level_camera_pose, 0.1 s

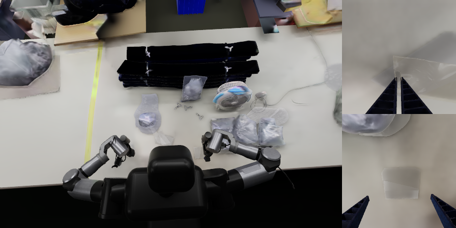R 215 1220 215, 0 100 1, 7 1 -100, 102. L -307 1275 214, 0 100 0, -88 0 47, 8. Camera 1292, -1 93 37, 100 1 0
R554805304500600501507501400102 L423819303500600500412500547008

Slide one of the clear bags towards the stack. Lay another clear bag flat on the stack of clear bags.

R555805303500600501507501400103 L423819303500600500412500547000
